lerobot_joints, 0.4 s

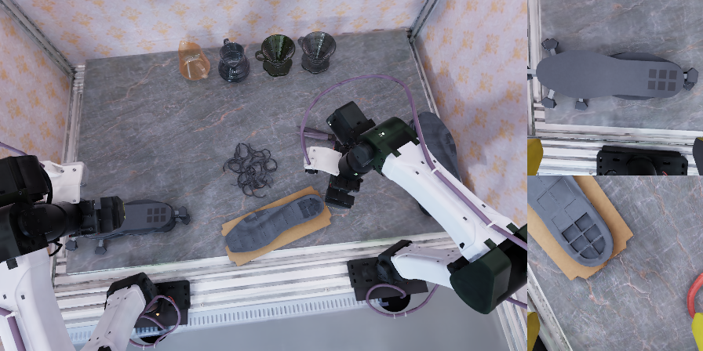R joints 24 78 66 -71 -7 -46, 215 -183 157, 4 17 -98, 94 -34 -2, 93. L joints 16 59 77 -89 0 13, 171 342 263, 32 7 -94, 2 -100 -7, 93. Camera -4 3 878, 33 -2 -94, -11 -99 -2
{"right_j1.pos": 24.2, "right_j2.pos": 78.0, "right_j3.pos": 66.1, "right_j4.pos": -71.3, "right_j5.pos": -7.2, "right_j6.pos": -45.5, "right_grip.pos": 100, "left_j1.pos": 16.3, "left_j2.pos": 58.7, "left_j3.pos": 77.3, "left_j4.pos": -89.1, "left_j5.pos": 0.4, "left_j6.pos": 12.9, "left_grip.pos": 100}

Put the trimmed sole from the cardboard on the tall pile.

{"right_j1.pos": 40.7, "right_j2.pos": 84.6, "right_j3.pos": 63.9, "right_j4.pos": -66.0, "right_j5.pos": -2.0, "right_j6.pos": -48.6, "right_grip.pos": 100, "left_j1.pos": 16.3, "left_j2.pos": 58.7, "left_j3.pos": 77.3, "left_j4.pos": -89.1, "left_j5.pos": 0.4, "left_j6.pos": 12.9, "left_grip.pos": 100}
